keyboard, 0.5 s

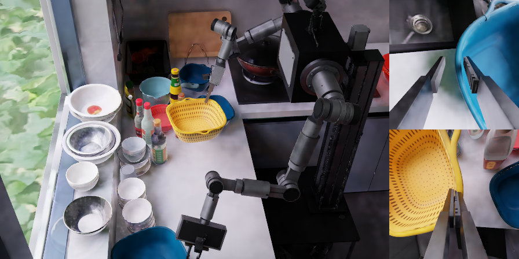R 53 1288 1633, -33 88 -33, 6 37 93, 2. L -17 1477 932, -29 84 -47, -96 -28 9, 26. Base. Camera 1569, 0 67 75, 100 0 0

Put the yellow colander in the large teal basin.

R> x2 L> f1 s1 x26
